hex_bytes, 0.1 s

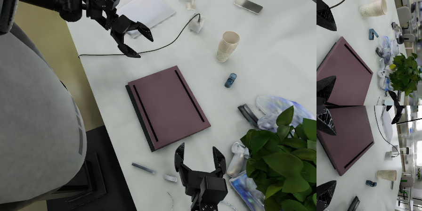R 133 592 124, 12 41 90, 99 1 -13, 92. L -41 583 505, 79 40 -47, -51 0 -86, 92. Camera 706, 0 92 40, 100 0 0

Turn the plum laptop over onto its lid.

done
